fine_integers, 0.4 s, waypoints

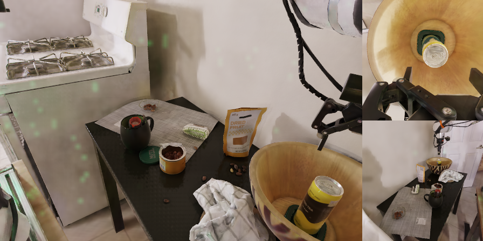R 558 -437 237, -1 0 -100, -15 99 0, 88. Camera 107 -428 508, 60 59 -54, 72 -70 4
55841,-43728,23736,2297,-31263,57,8786

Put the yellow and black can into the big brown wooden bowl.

done
